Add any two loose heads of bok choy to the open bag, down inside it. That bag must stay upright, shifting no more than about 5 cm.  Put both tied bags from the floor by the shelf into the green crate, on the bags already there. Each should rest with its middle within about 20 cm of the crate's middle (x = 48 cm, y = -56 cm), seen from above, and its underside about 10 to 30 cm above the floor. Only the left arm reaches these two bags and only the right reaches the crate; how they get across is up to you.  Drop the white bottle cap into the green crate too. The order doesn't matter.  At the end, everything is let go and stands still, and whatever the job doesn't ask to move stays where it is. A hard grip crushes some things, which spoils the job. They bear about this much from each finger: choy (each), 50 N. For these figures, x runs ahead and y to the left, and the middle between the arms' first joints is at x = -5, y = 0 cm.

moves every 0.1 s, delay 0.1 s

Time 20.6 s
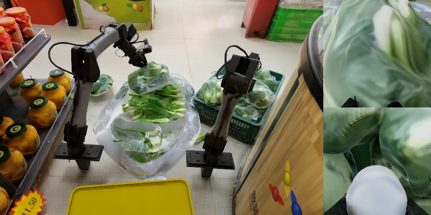C543 R612673473522588542588500452042 L482641480566575493494496400019

L499498500
L499498500
R500501499499500501520 L500498500
R500501499499500501520 L500498500
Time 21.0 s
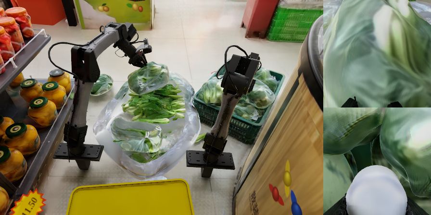C543 R612673473522588542588500452044 L482641479566575493495496400019

R500501499499500501513
hold
R500498499
R500498499
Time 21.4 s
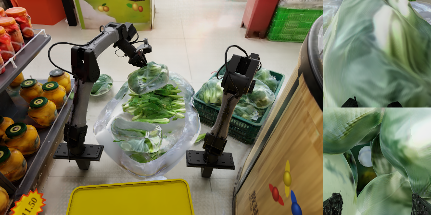C543 R612673473522588542588501452060 L482641479566575493495496400019

R499498499
R499498499
R496482499501492499500
R493465500504483498500
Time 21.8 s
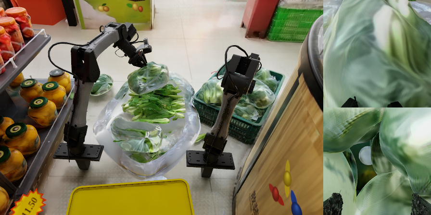C543 R611674472521589541588501453060 L482641479566575493495495400019

R490450500506477497500
R487439500508473496500
R478437501509470496500
R470440501509469497500
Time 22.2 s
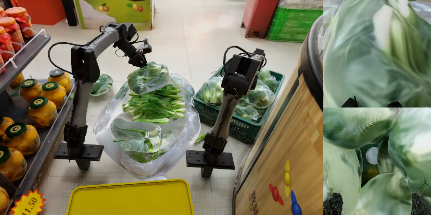C543 R610664472513587547595502469060 L481641479566575493495495400019

R460452500508468499500
R454459499508468500500
R448465500508469501500
R446465502509470501500
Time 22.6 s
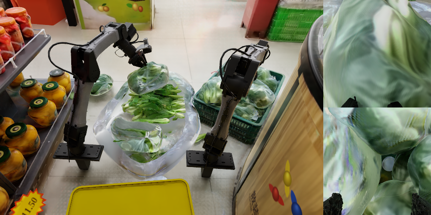C543 R603653473499584554600504496060 L481641479566575493495496400019

R454469503508476500500
R453468504509476500500
R452467503509475500500
R458470502509479500500
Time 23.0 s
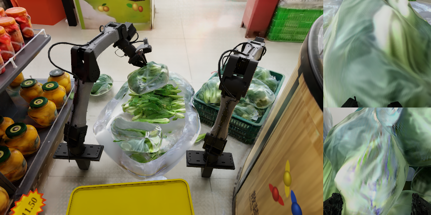C543 R591648474484582556598507518060 L481641479566575493495496400019

R455468501509477501500
R452468500509476501500
R457470500508479501500
R454472501508478501500
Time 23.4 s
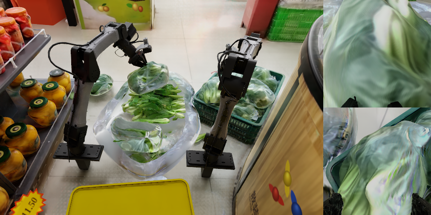C543 R579642476471578556592506539060 L482641479566575494495496400019

R452474499508476502500
R458478499507479502500
R455480499507478503500
R452483499506476503500
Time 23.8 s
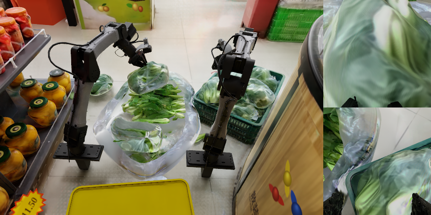C543 R569636477460574554583504556060 L482641480566575494495496400019

R459487499505479503500
R456488500505478503500
R454490499505476504500
R460491498504480504500
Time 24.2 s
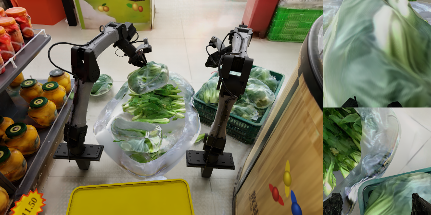C543 R560633478451572549572502569060 L482641480566575494495496400019

R456491498503480505500
R453492496502480505500
R450491497502479505500
R447494496502478506500
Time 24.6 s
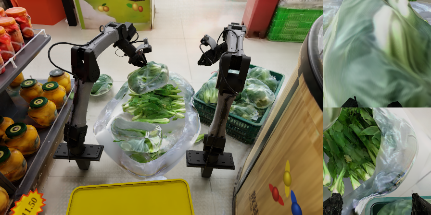C543 R549631480441569542559501581060 L482641480566575494495496400019

R447496495502479506500
R449497494501480507500
R448498494501479507500
R448498494501479507500
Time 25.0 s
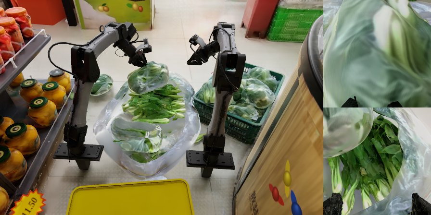C543 R534631480432566531542501591060 L482641480566575494495496400019

R449499493501480507500
R448499492501479507500
R448499492501479507500
R450499492501480507500
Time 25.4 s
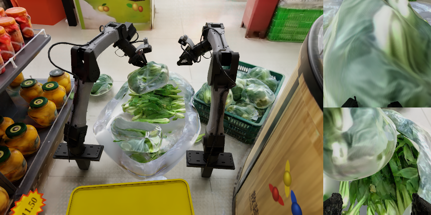C543 R518632481424563517522501598060 L482641480566575494495496400019

R450503491499484506500
R451505491499488505500
R459504492499492504500
R463505496500495504500
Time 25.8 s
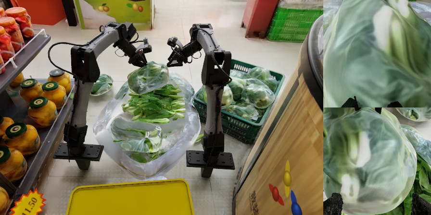C543 R505634479421561506508501600060 L482641480566575494495496400019

R468508499499498504500
R471511500498499503500
R473508500499499503500
R477506500500499503494
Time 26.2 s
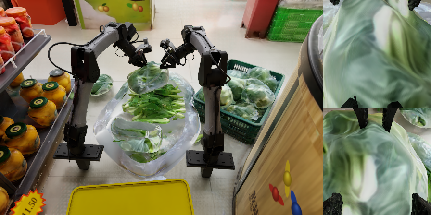C543 R498637479420560504507502600060 L482641479566575494495496400019

R481508500500499502494
R484508499
R485507498
R485507498
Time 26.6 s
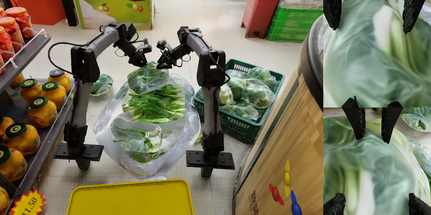C543 R494639480419559504507502600055 L482641479566575494495496400019

R485508497
R486508496
R489508496499499500493
R492507495499499500493
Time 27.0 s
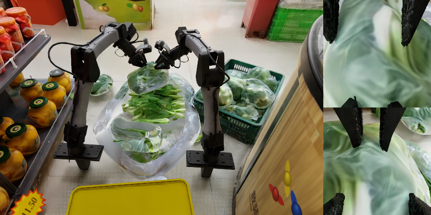C543 R491639480419558505507502600052 L481641480565575494495496400019

R494507495499499500493
R494506495
R495505495
R496504496 L502499499
